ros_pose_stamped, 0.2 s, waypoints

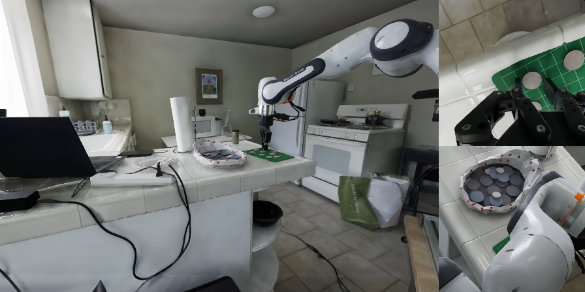R 690 -177 20, 0 1 -100, -68 73 1, 38. Camera 230 694 237, 65 -73 -21, -75 -67 -2
pose: {position: {x: 0.6898, y: -0.1768, z: 0.0204}, orientation: {x: -0.368, y: 0.930, z: 0.006, w: 0.002}}
gripper: {position: 0.0383}

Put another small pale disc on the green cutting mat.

pose: {position: {x: 0.6839, y: -0.1772, z: 0.0226}, orientation: {x: -0.371, y: 0.929, z: -0.001, w: 0.002}}
gripper: {position: 0.0382}
